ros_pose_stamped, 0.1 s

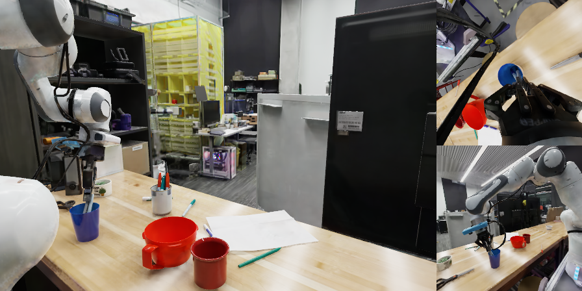R 399 380 115, -33 -16 -93, 57 75 -33, 10. Camera -38 -386 442, 82 53 -21, 54 -84 -1
pose: {position: {x: 0.3986, y: 0.3802, z: 0.1147}, orientation: {x: -0.325, y: -0.928, z: 0.131, w: 0.130}}
gripper: {position: 0.0097}

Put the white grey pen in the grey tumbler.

pose: {position: {x: 0.3997, y: 0.3820, z: 0.1136}, orientation: {x: -0.325, y: -0.927, z: 0.135, w: 0.132}}
gripper: {position: 0.0000}
